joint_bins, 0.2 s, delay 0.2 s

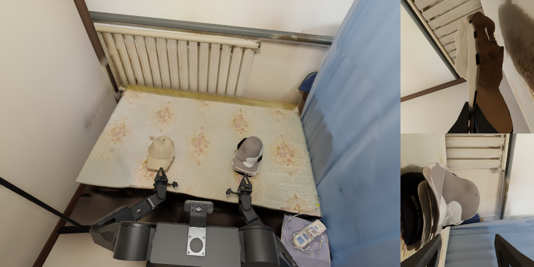R joints 5 31 26 -96 66 -16 29, 421 -258 110, 100 -4 6, -6 0 100, 55. L joints 14 -38 -54 89 -72 6 -54, 459 244 90, 99 12 8, 3 40 -92, 4. Camera -118 -3 1204, 62 2 -79, 5 -100 2

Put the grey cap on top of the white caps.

128 128 128 129 128 128 128 142 132 140 124 129 124 117 123 0
